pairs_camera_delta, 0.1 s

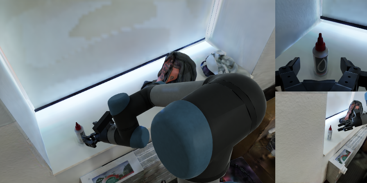R -203 168 935, -74 4 67, 49 -64 59, 68. Camera 933, -1 -68 -73

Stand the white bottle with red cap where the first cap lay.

done
